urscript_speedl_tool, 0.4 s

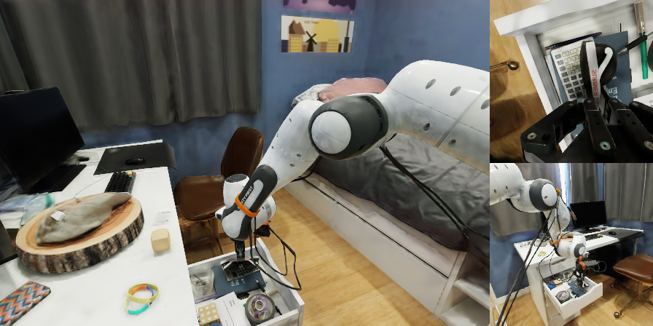R -32 681 676, 2 100 1, 9 1 -100, 14. Camera 524, -1 39 92, 100 2 0

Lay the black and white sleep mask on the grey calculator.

speedl(in_tool([0.000, -0.002, 0.028, -0.01, 0.00, -0.01]), a=5)
rq_move(255)
